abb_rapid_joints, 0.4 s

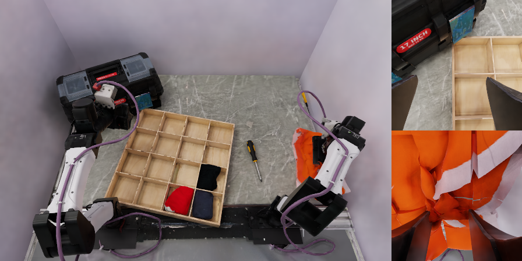R joints -40 70 60 -58 1 -33, 172 -480 142, 28 -25 -93, -17 -96 21, 46. L joints 5 60 49 -15 19 7, 342 286 223, 88 -24 -41, -25 -97 3, 89. Camera -178 11 956, 52 -2 -86, -1 -100 1
T_ROB_R: MoveAbsJ [-40.5,69.6,59.6,-58.3,0.7,-32.6], vmax, fine, tool0;
T_ROB_R: g_MoveTo 46.1;
T_ROB_L: MoveAbsJ [5.1,60.0,49.1,-15.1,18.6,7.4], vmax, fine, tool0;
T_ROB_L: g_MoveTo 88.8;

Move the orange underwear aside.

T_ROB_R: MoveAbsJ [-50.4,65.6,47.9,-46.7,3.0,-31.0], vmax, fine, tool0;
T_ROB_R: g_MoveTo 3.3;
